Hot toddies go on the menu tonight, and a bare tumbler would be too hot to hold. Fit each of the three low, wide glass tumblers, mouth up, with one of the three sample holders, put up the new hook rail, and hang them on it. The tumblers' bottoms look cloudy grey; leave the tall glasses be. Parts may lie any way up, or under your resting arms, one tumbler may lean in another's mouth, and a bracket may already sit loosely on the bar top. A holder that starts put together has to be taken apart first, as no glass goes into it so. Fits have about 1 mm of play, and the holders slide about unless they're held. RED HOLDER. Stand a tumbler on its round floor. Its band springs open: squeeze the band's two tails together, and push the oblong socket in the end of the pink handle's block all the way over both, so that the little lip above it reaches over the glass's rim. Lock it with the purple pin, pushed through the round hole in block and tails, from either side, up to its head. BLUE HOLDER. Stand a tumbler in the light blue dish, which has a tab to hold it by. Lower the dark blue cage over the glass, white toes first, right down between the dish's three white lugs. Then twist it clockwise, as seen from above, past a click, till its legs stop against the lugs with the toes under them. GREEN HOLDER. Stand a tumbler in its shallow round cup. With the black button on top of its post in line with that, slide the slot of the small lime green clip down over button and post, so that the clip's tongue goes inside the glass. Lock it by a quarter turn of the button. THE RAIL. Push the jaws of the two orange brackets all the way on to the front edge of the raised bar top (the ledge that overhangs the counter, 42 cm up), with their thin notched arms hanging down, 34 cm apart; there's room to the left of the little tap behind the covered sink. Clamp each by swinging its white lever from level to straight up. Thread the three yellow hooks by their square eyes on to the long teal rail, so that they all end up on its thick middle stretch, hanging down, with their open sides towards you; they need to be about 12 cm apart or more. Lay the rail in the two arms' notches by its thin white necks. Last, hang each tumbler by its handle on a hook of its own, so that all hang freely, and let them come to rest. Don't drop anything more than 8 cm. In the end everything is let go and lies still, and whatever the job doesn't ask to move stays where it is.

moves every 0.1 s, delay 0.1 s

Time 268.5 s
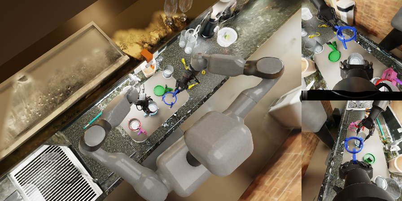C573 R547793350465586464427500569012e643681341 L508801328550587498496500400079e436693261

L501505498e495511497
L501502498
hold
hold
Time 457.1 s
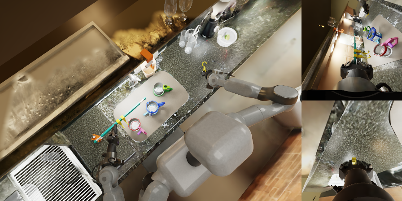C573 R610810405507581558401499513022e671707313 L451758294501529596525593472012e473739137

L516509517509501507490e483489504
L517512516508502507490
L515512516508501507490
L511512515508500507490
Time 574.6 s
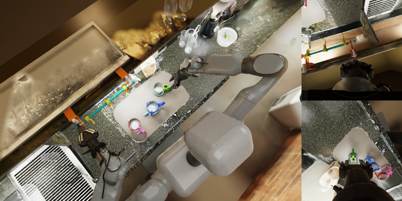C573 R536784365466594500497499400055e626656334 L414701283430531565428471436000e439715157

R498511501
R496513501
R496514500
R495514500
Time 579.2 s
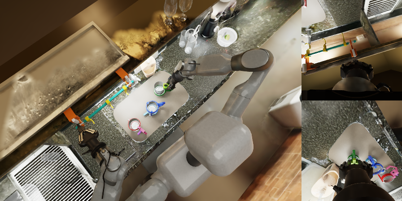C573 R529794364467594497491493401034e619661343 L414701283430531565428471436000e439715157

R492481501496505502490e496487491
R494482503497506502490
R496487503498504502490
R495487501497504502490e496490493
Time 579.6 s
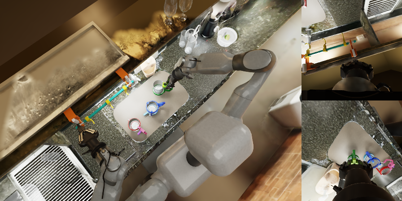C573 R527788363465593494485488402034e619658340 L414701283430531565428471436000e439715157

R494485500496506501490e494488492
R494482501497506501490
R494482502496506502490
R493481501496506502490
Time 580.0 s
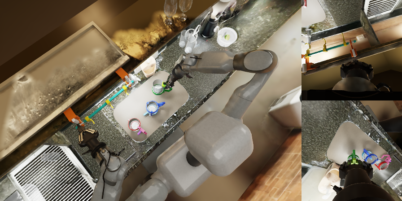C573 R526783362463593490477481405034e618654338 L414701283430531565428471436000e439715157

R495487502498504502490e493488492
R495487502498503502490e490486491
R496486501496505501490
R494483501496506501490
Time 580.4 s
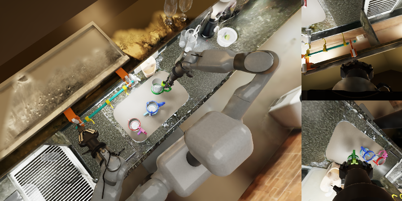C573 R525779361462591487471475408034e617652335 L414701283430531565428471436000e439715157

R493482501496506502490
R493482500496506502490
R493482500496507502490e491487488
R493482500495507502490e488485487
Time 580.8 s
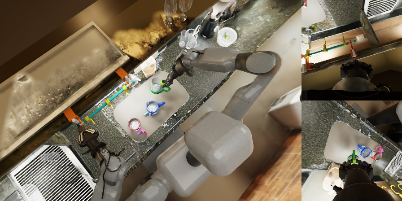C573 R523774360459590484463468413034e616649333 L414701283430531565428471436000e439715157

R494483501496507501490
R494483501496507501490
R494486501497505501490
R493486501496506501490e491491491
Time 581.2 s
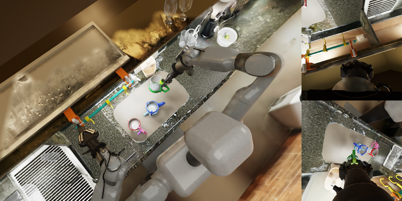C573 R521769359457588482456462419034e613645329 L414701283430531565428471436000e439715157

R492485499494508501490e488489490
R491484499494509501490
R493487500496507501490
R492488499496508501490
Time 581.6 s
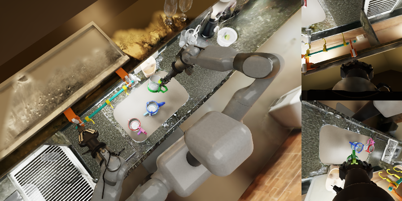C573 R519764357454587479447455428034e609642326 L414701283430531565428471436000e439715157

R489488497493510501490
R489488495493510500490
R489491496493511499490e483490490
R488492496492512499490
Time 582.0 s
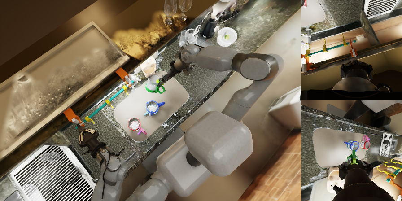C573 R515761355451584477437448442034e605639324 L414701283430531565428471436000e439715157

R490494496493510499490
R491497496494510499490
R488497495493511499490e490497497
R490498494493509498490e497500501
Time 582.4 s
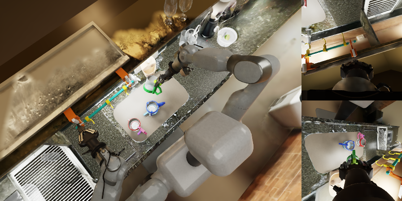C573 R511760354449583477428445459034e599637321 L414701283430531565428471436000e439715157

R488497492492509499490
R485496492492511500490
R487497492493509500490
R489499492493509499490e504503505
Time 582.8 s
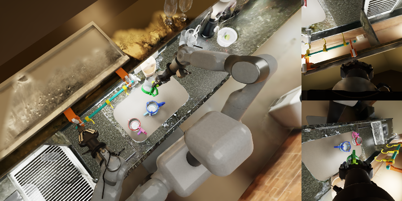C573 R507760351448582475422443476034e597637321 L414701283430531565428471436000e439715157

R486497492491511499490e502503505
R486495492492509500490
R486497493493509500490
R486498492492511499490e499502503
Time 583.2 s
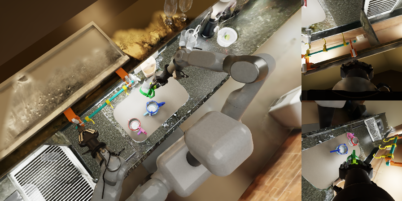C573 R502759348446580474418442495034e596637323 L414701283430531565428471436000e439715157

R490499493493510498490e509505508
R487496491491509500490
R484495491490511500490
R487497494493509499490e507506509
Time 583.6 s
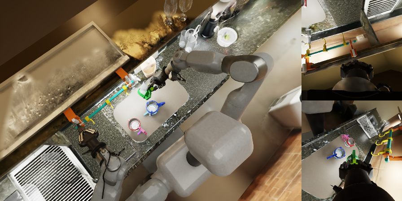C573 R498760344444578472417446515034e596638324 L414701283430531565428471436000e439715157

R488498494493509499490e516510514
R484494490490511501490
R486495491492508501490
R488497492492509500490e512511513
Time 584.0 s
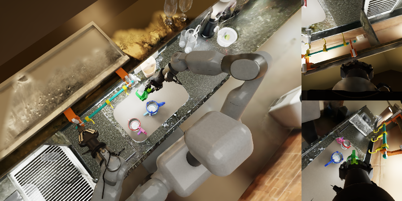C573 R494760342442577472419451532034e598640327 L414701283430531565428471436000e439715157

R486497492489511500490e515514517
R486493491490508502490
R487495493491509501490
R486496494489511501490
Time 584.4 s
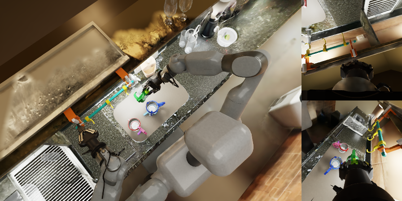C573 R490760340439574471424458550034e600644331 L414701283430531565428471436000e439715157

R489496493492507501490e505507508
R490497494492507501490e507509509
R488494493489509502490
R490495493491508502490
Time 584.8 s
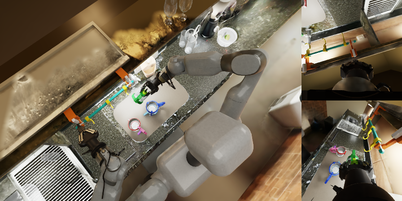C573 R487760337436570469432466565034e600646334 L414701283430531565428471436000e439715157

R491497495491507502490
R490496495490508503490
R490496495490508503490
R491495495491508502490
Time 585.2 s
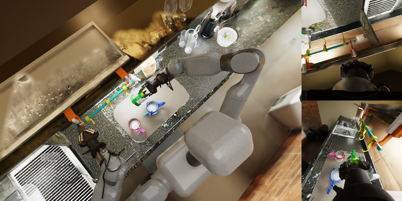C573 R484760335431565468440474576034e601648337 L414701283430531565428471436000e439715157

R491495496492507502490
R491495496492506503490
R492496497493506503490
R493496497494505502490
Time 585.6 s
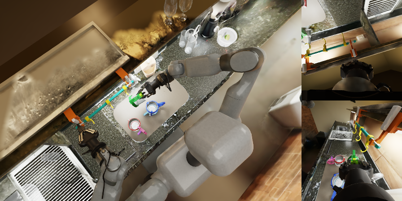C573 R482760334427561468448482584034e602651339 L414701283430531565428471436000e439715157

R493495496493505502490
R493495496493505503490e507509507
R493495497493505503490e508509507
R494494497494505503490
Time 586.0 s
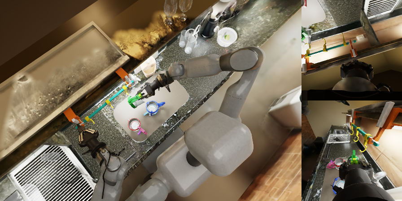C573 R480760332424557468455490589034e603653341 L414701283430531565428471436000e439715157

R493494497495505502490
R493495497494505502490
R493495497493505503490
R493495497493505503490
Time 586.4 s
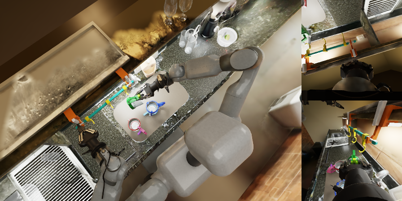C573 R478760332421553469462497592034e604655343 L414701283430531565428471436000e439715157

R494494496494504503490
R495494497497502502490
R496494499
R496494500
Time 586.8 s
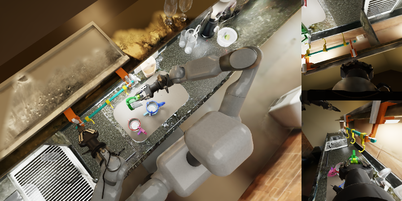C573 R477760331420551469465502594034e605657344 L414701283430531565428471436000e439715157

R497495500
R497495500
R497495501
R498496501
R499497501
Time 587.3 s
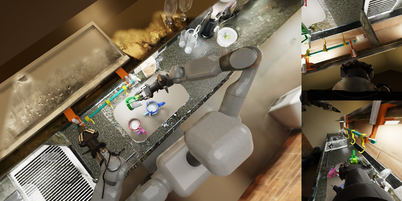C573 R477759331419550469465501594034e605657344 L414701283430531565428471436000e439715157

R499498501
hold
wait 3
R496498504500500503490
R493496508499501505490
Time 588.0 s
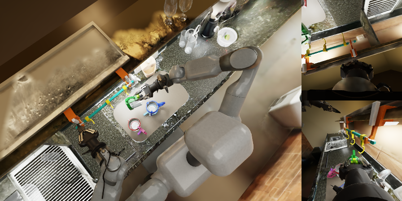C573 R476758331418548469465500594034e605658345 L414701283430531565428471436000e439715157

R493497510499501505490
R494498508499500505490
R494501508
R495504507
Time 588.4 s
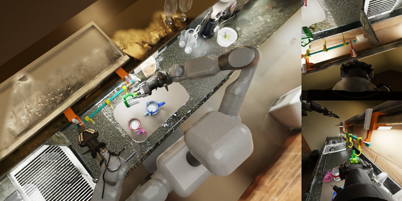C573 R473756335415542469466499594034e604660347 L414701283430531565428471436000e439715157

R496504506
R496503505
R496503505
R496503504
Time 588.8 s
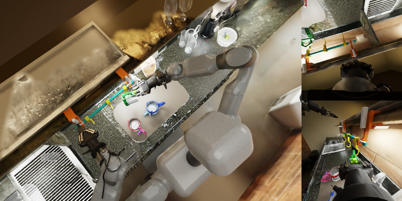C573 R471757338415542469466499594034e603662348 L414701283430531565428471436000e439715157

R497503502
R499504501
R499505500e500505504
R499506500
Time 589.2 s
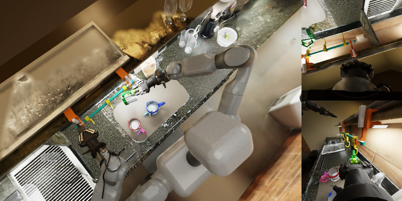C573 R470758339415542469466499594034e602663349 L414701283430531565428471436000e439715157

R499507501
R499507502
R500505501
R500505500
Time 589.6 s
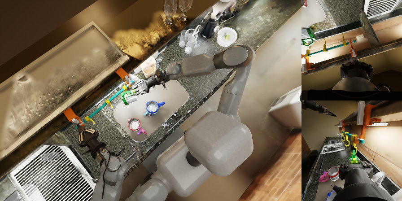C573 R470760339415542469466499594034e601664350 L414701283430531565428471436000e439715157

R500506499
R500507499
R500507499
R500507500
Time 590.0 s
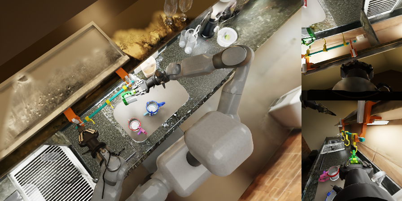C573 R470761340415542469466499594034e600665351 L414701283430531565428471436000e439715157

R500506500
R500505499
R501505499
R502505499
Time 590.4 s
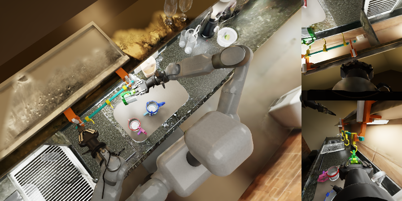C573 R469762340415542469466499594034e600666351 L414701283430531565428471436000e439715157

R502504499
R502504499
R502504499
R502504499
R502504499
R501503499
R501502499
R501502499
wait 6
R500501500500500500516 L504504502499500499533
R500501500500500500516 L508509504498499497533
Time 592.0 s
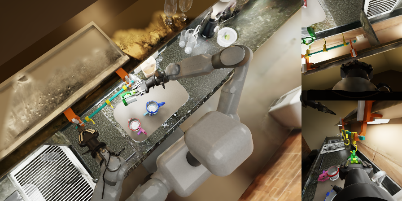C573 R469762340415542469466499594034e599666351 L415702283430532564429472436007e439714158

R500500500500500500514 L511510506498500497526
L511509506498500497508
L510510505497500497500
L511510506497500497500
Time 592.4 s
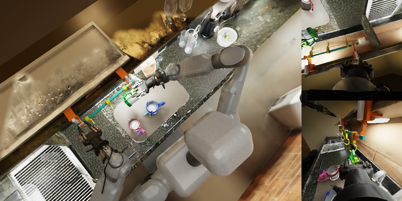C573 R470763340415542469466499594049e599666351 L419707285431537562428473437032e435713163

L511510506498500497500
L509508506498500498500
L509508505498500497500
L510509505498500497500
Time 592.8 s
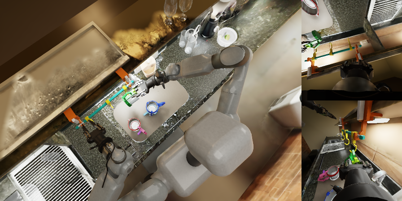C573 R470763340415542469466499594049e599666351 L423711287433542561427474437033e432710168

L509509505498500497500
L510510506497500497500
L510509505497499497500e498474506
L509508504498499497500
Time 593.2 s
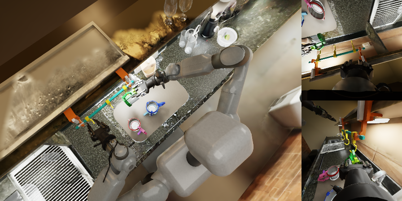C573 R469763340415542469466499594049e599666351 L427715289435548559426476438033e430705172

L508509504498499497500
L507508504498499498500
R504498502 L506507504498499498500
R508496503 L507508504497499497500
